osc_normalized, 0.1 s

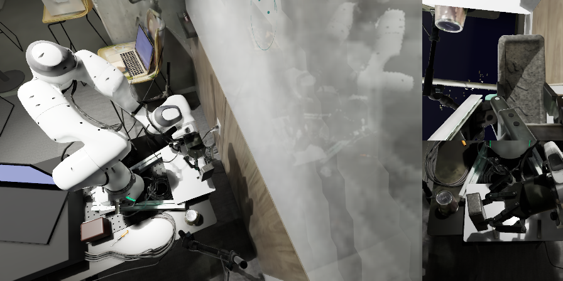R 362 -88 186, 9 -88 -46, 99 14 -8, 45. Camera 277 -404 1019, 17 47 -87, 94 -33 0

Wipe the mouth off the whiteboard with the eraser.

[-0.002, -0.004, -0.044, -0.007, -0.001, -0.013, 0.88]
